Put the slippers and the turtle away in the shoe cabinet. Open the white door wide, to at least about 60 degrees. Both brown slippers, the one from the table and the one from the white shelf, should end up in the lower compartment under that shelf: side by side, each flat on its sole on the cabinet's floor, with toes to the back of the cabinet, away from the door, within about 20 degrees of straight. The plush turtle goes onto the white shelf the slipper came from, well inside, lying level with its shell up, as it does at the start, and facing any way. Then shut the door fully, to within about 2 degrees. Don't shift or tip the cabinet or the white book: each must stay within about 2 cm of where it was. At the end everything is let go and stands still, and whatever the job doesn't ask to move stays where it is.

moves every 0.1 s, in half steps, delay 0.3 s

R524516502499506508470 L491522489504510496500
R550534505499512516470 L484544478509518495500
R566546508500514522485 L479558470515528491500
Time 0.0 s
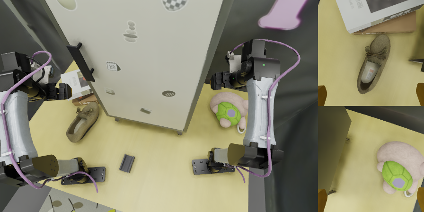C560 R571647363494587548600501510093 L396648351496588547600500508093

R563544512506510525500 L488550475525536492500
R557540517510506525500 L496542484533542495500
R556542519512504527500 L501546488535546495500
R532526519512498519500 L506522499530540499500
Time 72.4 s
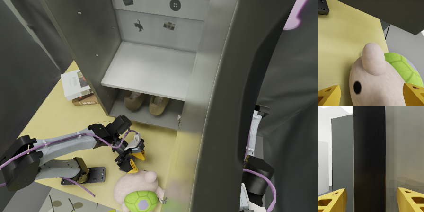C560 R513600250410458489489498599049 L483690288571540442466447422063

L498506500
L498506500
L498506500
L498506500
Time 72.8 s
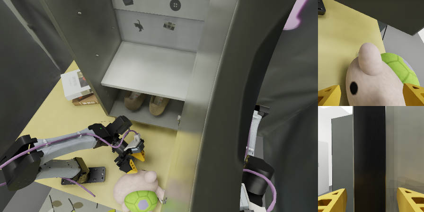C560 R513600250410458489489498599049 L482690287570540441466446423063

L498504500
L498504500
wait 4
L511506495
L519512488502502500500
L528516483
L537516487
L543514492506496497500
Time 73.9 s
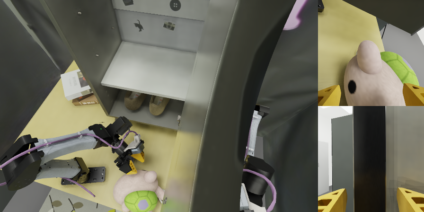C560 R513600250410458489489498599049 L482692284568540438465443425063

L547512494509494495500
L548508499509494493500
L546506500509492493500
L544504504507492491500
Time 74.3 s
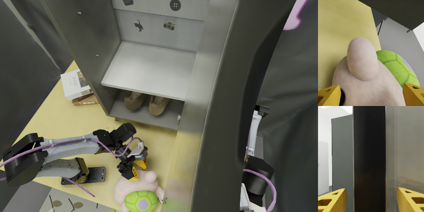C560 R513600250410458489489498599049 L485695280565541436465442427063

L538502504507492493500
L534500505507492493500
L532498503507492493500
L532500503507492493500
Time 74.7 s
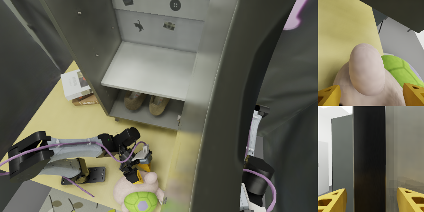C560 R513600250410458489489498599049 L489698277565541436465442427063

L530500503507492493500
L528498507507494493500
L523494510507494491500
L519494512507494493500
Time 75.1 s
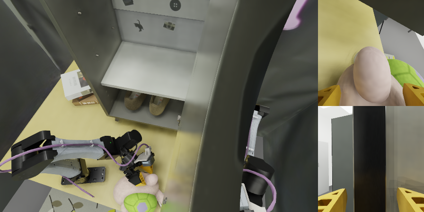C560 R513600250410458489489498599049 L491699276566541437465442426063

L519492512507494491500
L517492512507494493500
L517492512507494493500
L515494509505496492500
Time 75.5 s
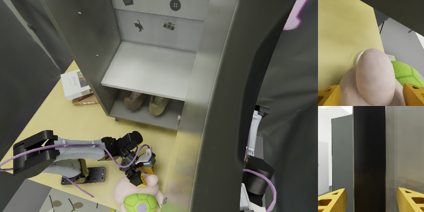C560 R513600250410458489489498599049 L492699275566541437466442426063

L511494507505496494500
L508496505
hold
hold
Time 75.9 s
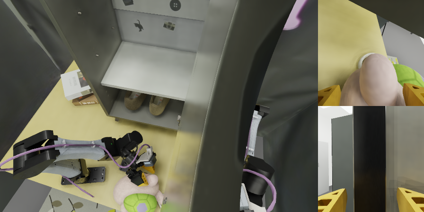C560 R513600250410458489489498599049 L494698277568541440466445424063

hold
hold
L498500500500502500460
L498500500500502500460
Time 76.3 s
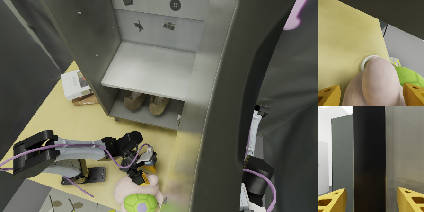C560 R513600250410458489489498599049 L494698277569541440466446423063

L498500500500500500460
L498500500500500500469
L498500500500500500470
L498500500500500500470
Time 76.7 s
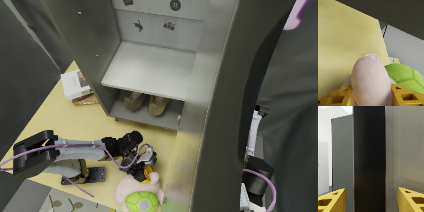C560 R513600250410458489489498599049 L494698277569541440466446423031

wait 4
L498500500500500500525
L498500500500500500525
L498500500500502500520
hold
hold
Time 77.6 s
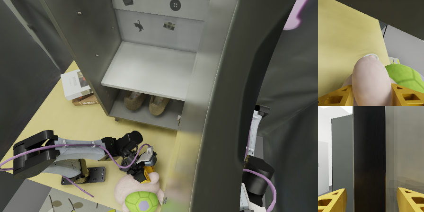C560 R513600250410458489489498599049 L494698277569541440466445424054

hold
L502496498
L506494497500502502500
L510494497500504504500
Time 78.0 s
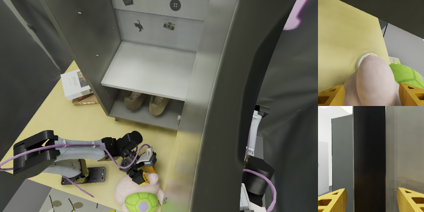C560 R513600250410458489489498599049 L494698277569541440465446423054

L514490499
L518490498502504502500
L519496494504504504500
L521502492503504506500
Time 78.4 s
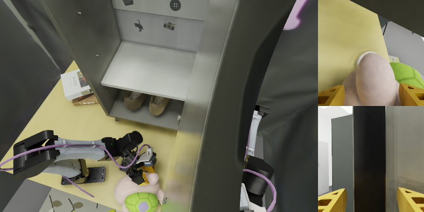C560 R513600250410458489489498599049 L494698277568542439465445424054

L523504492
L520506496
L516504501
L516500505
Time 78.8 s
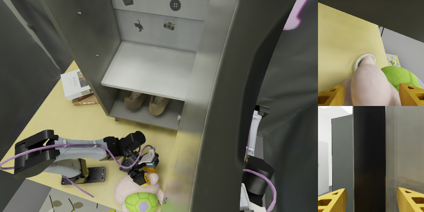C560 R513600250410458489489498599049 L496697275565543438464445425054

L516498505
L516498505
L516498505
L512498505
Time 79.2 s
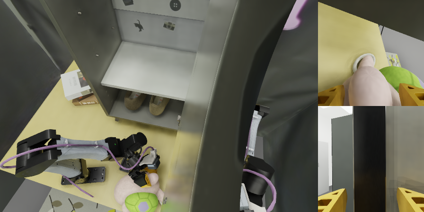C560 R513600250410458489489498599049 L496698274565544438464445424054

L506500503
hold
hold
hold
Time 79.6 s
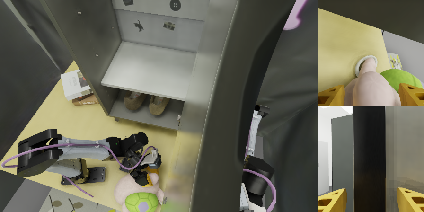C560 R513600250410458489489498599049 L498698275565545439465446424054

hold
hold
L502498500500500498460
L502498500500500498460
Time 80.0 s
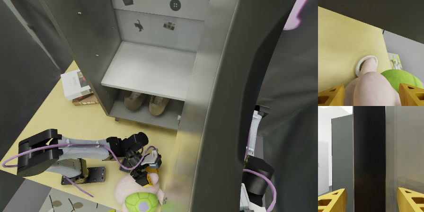C560 R513600250410458489489498599049 L498698275565545439466445424054

L502500500500500498464
L502500500500500498470
L502500500500500498470
L500500500500500498470
